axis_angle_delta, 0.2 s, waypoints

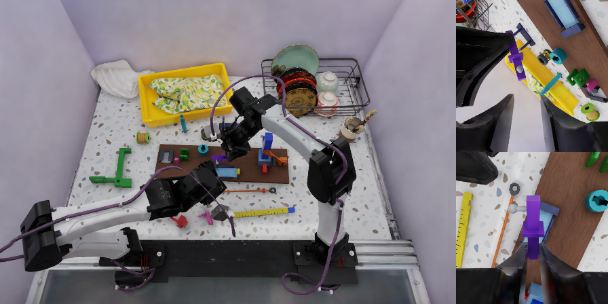R 285 3 137, -25 62 -75, 95 32 -5, 12. L 222 64 180, 63 -41 -66, -33 62 -71, 32. Camera -159 8 966, 49 -1 -87, 0 -100 1

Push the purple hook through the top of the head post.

right position: -0.5 0.1 -0.3; rotation: -0.25 0.91 0.32 1.6; gripper: 0.0
left position: 0.2 -0.2 0.7; rotation: -0.73 -0.68 0.08 1.4; gripper: 3.2
